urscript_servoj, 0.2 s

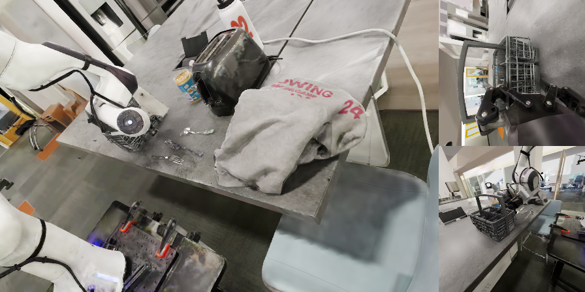R joints 0 18 12 -141 114 129 97, 491 253 71, 37 82 -44, -1 -47 -88, 88. Camera 133 -737 509, 39 70 -60, 48 -71 -52
servoj([0.0025, 0.3205, 0.2019, -2.4675, 1.9937, 2.2563, 1.7002])
rq_move(0)

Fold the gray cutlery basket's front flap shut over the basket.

servoj([-0.0574, 0.4247, 0.1977, -2.4458, 2.0138, 2.0353, 1.6695])
